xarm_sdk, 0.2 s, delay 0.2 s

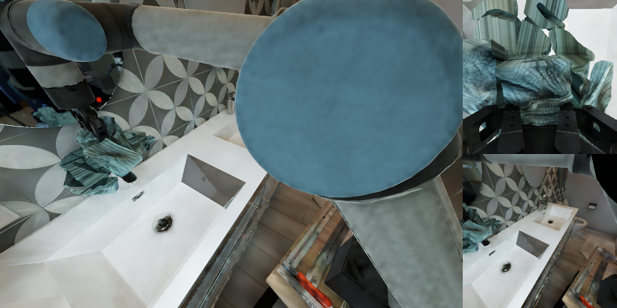R 719 342 257, 1 0 -100, -99 -16 -1, 32. Camera 200 367 527, 52 -56 -65, -73 -68 1
arm.set_servo_cartesian([718.9, 342.0, 257.0, -179.3, 0.0, -80.8])
arm.set_gripper_position(318)

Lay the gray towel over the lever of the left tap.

arm.set_servo_cartesian([722.0, 340.9, 239.6, -180.7, -0.2, -80.8])
arm.set_gripper_position(4)
